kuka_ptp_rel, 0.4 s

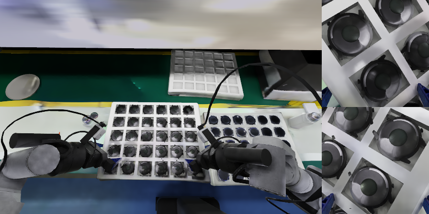R joints -31 -18 49 -133 -26 102 -45, 238 46 129, 25 40 -88, 52 -82 -23, 103. L joints 32 72 22 -108 100 64 128, 244 400 130, 26 -41 -87, -54 -81 22, 103. Camera 152 199 740, 44 -1 -90, 0 -100 1

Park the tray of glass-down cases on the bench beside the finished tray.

R: PTP_REL {A1 -3.22, A2 -0.36, A3 7.70, A4 4.29, A5 0.80, A6 -4.38, A7 5.93}
R: GRIP(103.3)
L: PTP_REL {A1 0.78, A2 -1.12, A3 -2.58, A4 2.73, A5 -1.83, A6 -0.61, A7 3.31}
